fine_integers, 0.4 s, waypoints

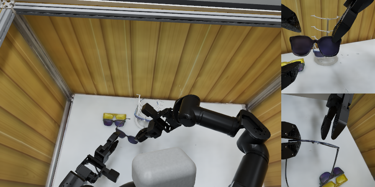R 324 70 184, -18 64 -74, 89 -22 -41, 4. L 334 164 173, 76 -50 -42, -38 18 -91, 69. Camera 41 60 1270, 45 -1 -89, 2 -100 1
32380,6994,18385,-20067,-13686,-2946,432,33376,16423,17280,-11471,19889,-13139,6895

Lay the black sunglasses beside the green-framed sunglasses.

32368,7001,18379,-20060,-13704,-2947,0,34796,15521,16749,-11489,19839,-13167,6956
